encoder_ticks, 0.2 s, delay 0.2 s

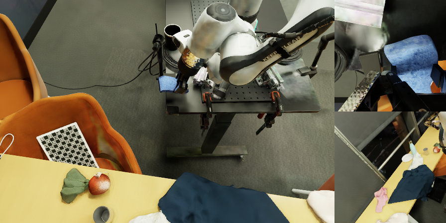R joints 56 45 -63 -159 93 157 3, 256 -238 223, -3 -28 -96, 99 -11 0, 53. Camera 717 -258 899, -46 -2 -89, -3 100 -1
2683,2565,1329,241,3110,3836,2087,53

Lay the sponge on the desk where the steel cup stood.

2642,2597,1384,265,3183,3828,2041,13
